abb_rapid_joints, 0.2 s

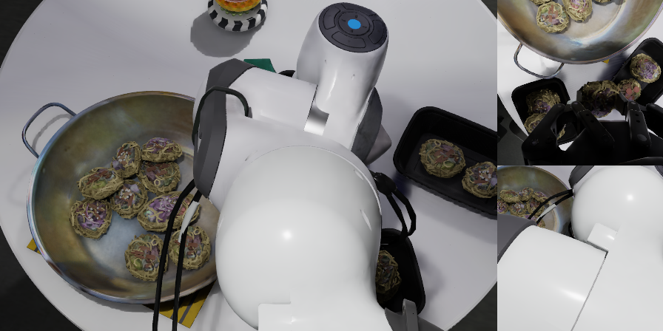R joints -14 25 -21 -113 21 137 82, 526 -336 150, 10 6 -99, 76 -64 4, 56. Camera 141 -13 1105, 40 -25 -88, -53 -85 0
MoveAbsJ [-14.3,25.2,-20.8,-112.8,21.1,137.3,82.4], vmax, fine, tool0;
g_MoveTo 55.7;

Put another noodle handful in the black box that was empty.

MoveAbsJ [-15.5,27.0,-21.4,-110.5,20.4,136.0,80.1], vmax, fine, tool0;
g_MoveTo 17.0;
